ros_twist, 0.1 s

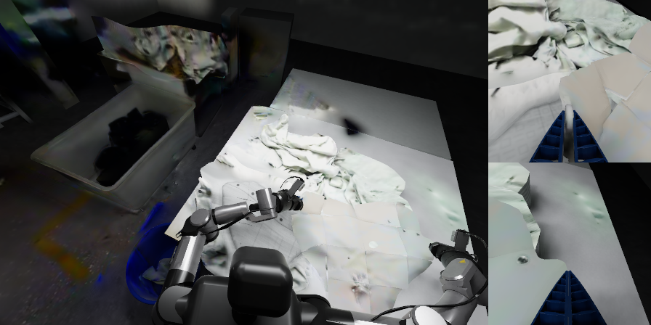R 327 -836 204, 64 -45 -62, -38 -89 25, 0. L 498 -239 197, 52 -65 -55, -70 -70 17, 9. Camera -41 16 1099, 63 3 -77, 9 -100 3

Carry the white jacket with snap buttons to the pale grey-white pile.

right_twist: {linear: {x: 0.000, y: 0.000, z: 0.000}, angular: {x: 0.00, y: 0.00, z: 0.00}}
right_gripper: {position: 0.000}
left_twist: {linear: {x: 0.016, y: -0.012, z: -0.034}, angular: {x: 0.00, y: 0.00, z: 0.00}}
left_gripper: {position: 0.000}
